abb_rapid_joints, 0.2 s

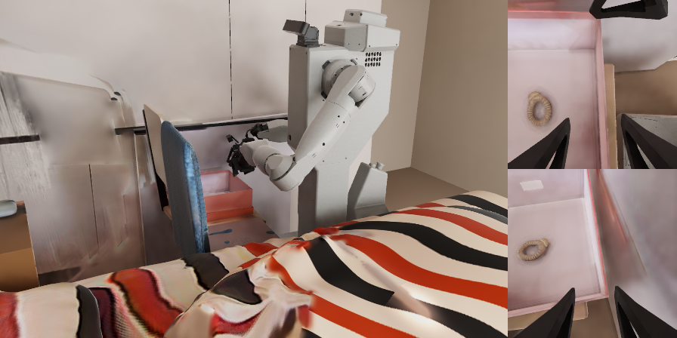R joints 46 -9 -25 131 -17 -44 9, 299 -410 163, 71 -8 -70, -11 -99 0, 42. L joints 49 18 -94 -107 54 48 -9, 302 -254 161, 4 -61 -79, -100 -7 0, 53. Camera 962 1765 958, -32 -88 -34, -94 34 0
T_ROB_R: MoveAbsJ [45.8,-8.6,-25.2,130.5,-16.9,-43.7,9.1], vmax, fine, tool0;
T_ROB_R: g_MoveTo 42.2;
T_ROB_L: MoveAbsJ [48.8,18.1,-94.5,-107.0,54.0,48.3,-8.8], vmax, fine, tool0;
T_ROB_L: g_MoveTo 53.3;

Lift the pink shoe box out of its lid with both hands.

T_ROB_R: g_MoveTo 42.7;
T_ROB_L: MoveAbsJ [49.9,18.3,-96.4,-107.7,56.2,46.9,-11.2], vmax, fine, tool0;
T_ROB_L: g_MoveTo 53.0;
